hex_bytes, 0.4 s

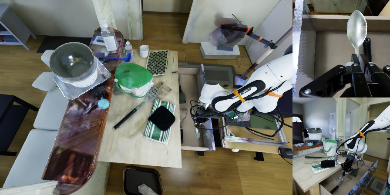R 378 995 272, -7 84 -54, -100 -2 9, 9. Camera 1014, 0 89 45, 100 0 0

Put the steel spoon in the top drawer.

5B87AEC2280B7FB7F5FE9
